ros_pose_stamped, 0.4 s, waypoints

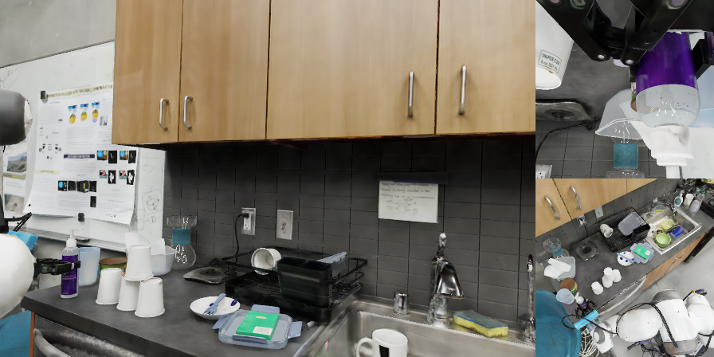R 545 452 102, 99 -7 -9, 7 100 0, 47. Camera -173 -529 381, 91 41 1, 41 -91 3
pose: {position: {x: 0.5449, y: 0.4518, z: 0.1016}, orientation: {x: 0.027, y: 0.737, z: -0.022, w: 0.675}}
gripper: {position: 0.0472}

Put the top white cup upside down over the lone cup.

pose: {position: {x: 0.5446, y: 0.4508, z: 0.1016}, orientation: {x: 0.026, y: 0.738, z: -0.025, w: 0.674}}
gripper: {position: 0.0799}
